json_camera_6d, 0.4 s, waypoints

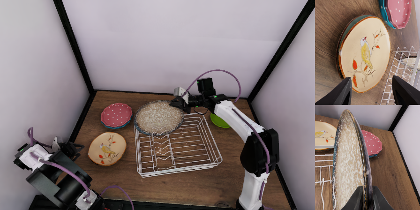R 71 -7 827, -88 9 47, 13 -89 43, 9. L -366 216 778, 42 -2 91, 51 -82 -26, 44. Camera 859, 2 -67 -74
{"right": {"position": [0.071, -0.007, 0.827], "rotation": [-0.457, -0.437, -0.775, 0.134, -0.895, 0.425], "gripper": 0.009}, "left": {"position": [-0.366, 0.216, 0.778], "rotation": [-0.752, -0.570, 0.331, 0.510, -0.821, -0.256], "gripper": 0.044}}

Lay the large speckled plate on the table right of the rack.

{"right": {"position": [0.074, -0.022, 0.788], "rotation": [-0.452, -0.348, -0.821, 0.135, -0.937, 0.322], "gripper": 0.000}, "left": {"position": [-0.366, 0.216, 0.778], "rotation": [-0.752, -0.570, 0.331, 0.510, -0.821, -0.256], "gripper": 0.045}}
